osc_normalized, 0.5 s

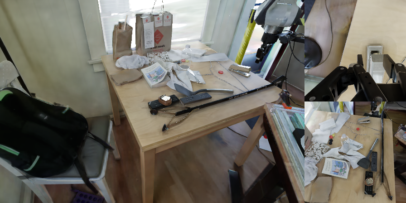R 630 81 114, 0 1 -100, -81 58 0, 38. Camera -466 484 571, 75 18 -63, 25 -97 2

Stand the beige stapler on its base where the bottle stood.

[0.105, 0.226, -0.035, -0.003, 0.001, 0.008, -0.33]
